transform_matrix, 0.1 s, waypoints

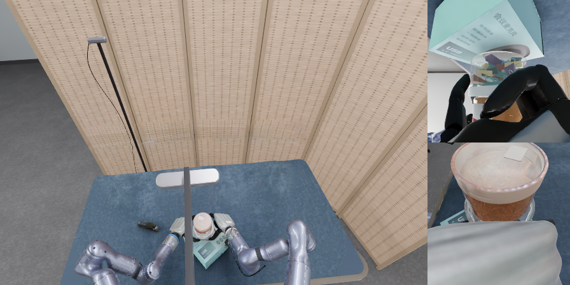R 401 -2 154, -5 78 -62, 100 6 0, 90, tips -16 73 139, -23 148 146, -31 82 98, -43 82 79, -60 84 69. L 398 60 151, 5 -79 -62, 100 7 0, 88, tips 1 69 143, 8 142 155, 20 80 97, 33 81 78, 48 86 68. Camera -64 -26 1221, 71 -1 -71, -4 -100 -2
right matrix: -0.037 0.998 -0.050 0.401 0.618 0.062 0.784 -0.002 0.785 -0.002 -0.619 0.154; gripper: 0.090; thumb: -0.016 0.073 0.139; index: -0.023 0.148 0.146; middle: -0.031 0.082 0.098; ring: -0.043 0.082 0.079; little: -0.060 0.084 0.069
left matrix: -0.038 0.998 0.054 0.398 0.614 0.066 -0.786 0.060 -0.788 0.003 -0.615 0.151; gripper: 0.088; thumb: 0.001 0.069 0.143; index: 0.008 0.142 0.155; middle: 0.020 0.080 0.097; ring: 0.033 0.081 0.078; little: 0.048 0.086 0.068

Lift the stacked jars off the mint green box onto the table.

right matrix: -0.043 0.998 -0.044 0.451 0.615 0.061 0.786 -0.004 0.787 0.007 -0.617 0.154; gripper: 0.080
left matrix: -0.033 0.998 0.055 0.448 0.618 0.064 -0.784 0.058 -0.786 0.009 -0.618 0.151; gripper: 0.079; thumb: 0.001 0.068 0.144; index: 0.008 0.143 0.155
